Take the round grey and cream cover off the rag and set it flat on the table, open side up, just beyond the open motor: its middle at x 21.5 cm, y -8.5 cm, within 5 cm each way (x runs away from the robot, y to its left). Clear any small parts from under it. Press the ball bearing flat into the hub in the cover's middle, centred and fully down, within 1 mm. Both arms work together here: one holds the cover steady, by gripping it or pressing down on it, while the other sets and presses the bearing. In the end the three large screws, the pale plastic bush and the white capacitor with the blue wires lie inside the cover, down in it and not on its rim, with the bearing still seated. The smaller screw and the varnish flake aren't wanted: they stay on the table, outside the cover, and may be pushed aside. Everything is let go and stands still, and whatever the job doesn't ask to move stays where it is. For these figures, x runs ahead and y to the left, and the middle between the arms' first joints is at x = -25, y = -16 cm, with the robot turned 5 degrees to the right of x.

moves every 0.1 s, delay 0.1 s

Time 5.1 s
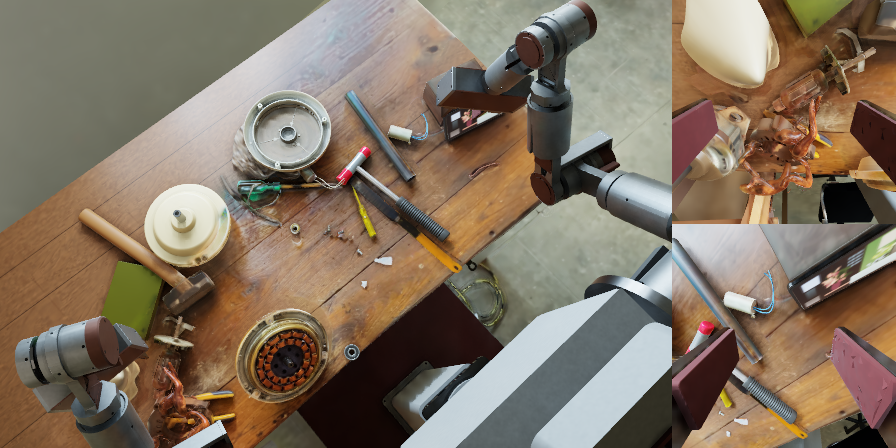C574 R564760383484598514599517498057e607754343 L408759254500600498575501566084e435744209

R478503507498508503500e491496502
R472504508497510504500e490495502
R468504508496511504500e488493503
R464505508496512505500e487492503
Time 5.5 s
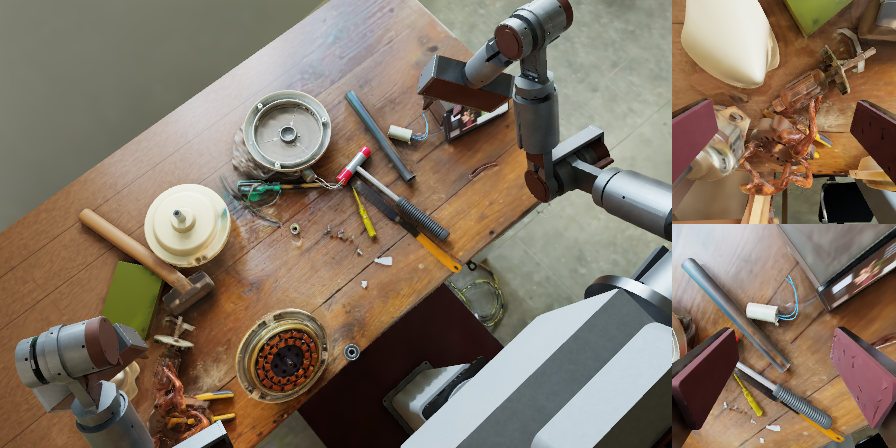C574 R553761386481597513596521482057e603752344 L408759254500600498575501566084e435744209

R461506508495514505500e486492502
R458507507494515505500e484490503
R457507505494516505500e485490502
R455508504493517505500e484489502
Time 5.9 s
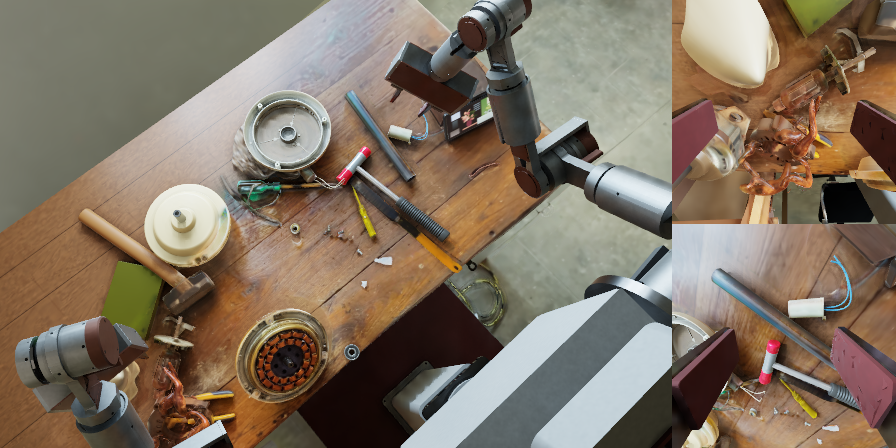C574 R536764389476597509588525459057e597749345 L408759254500600498575501566084e435744209

R454509503493517505500e484489502
R454511501492518505500e484489502
R453510499492519505500e483488502
R456510498492519504500e484488502
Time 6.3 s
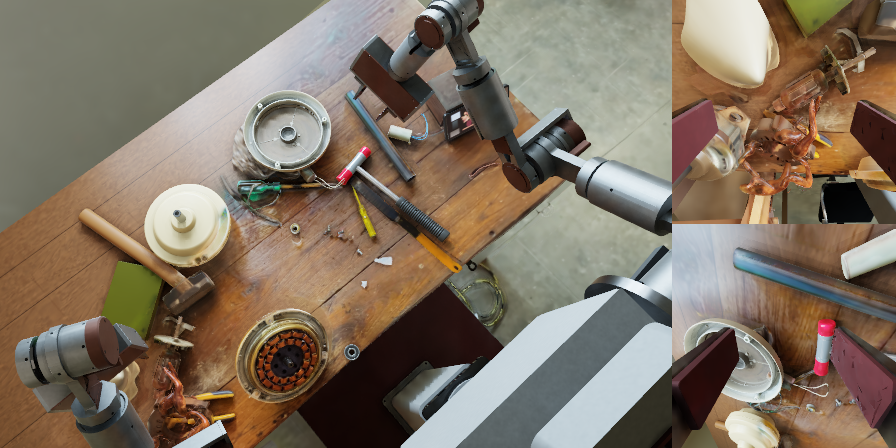C574 R516768390471596505570525433057e590744346 L408759254500600498575501566084e435744209

R458512497491519503500e484487502
R461512496491518503500e485487501
R463511495492518503500e486488501
R467511494492518502500e487489501
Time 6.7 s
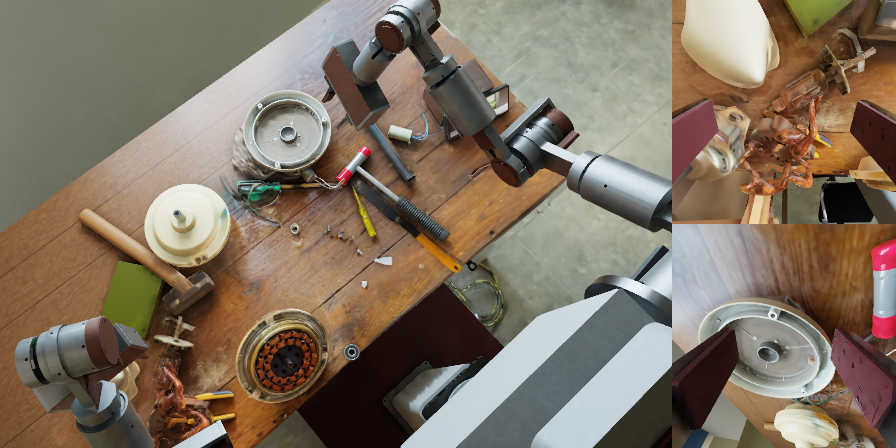C574 R499774388468595502545517412057e584738347 L408759254500600498575501566084e435744209

R470510495493517502500e488489500
R473510495493516502500e489490500
R477510495494514501500e490491500
R481509496495513501500e491491500
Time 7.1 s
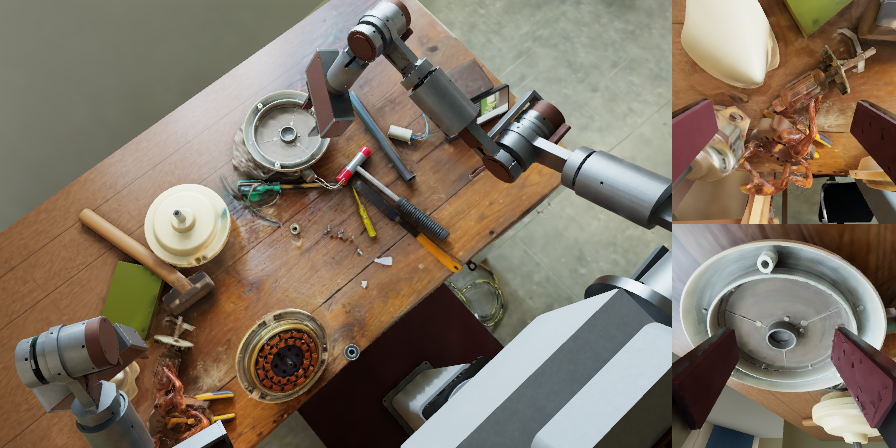C574 R486779386465594500520507402057e579734347 L408759254500600498575501566084e435744209

R484507497495511501500e493493500
R488506497496508500500e494493500
R491504498498506500500e496496500
R495502499499503501500e498498500
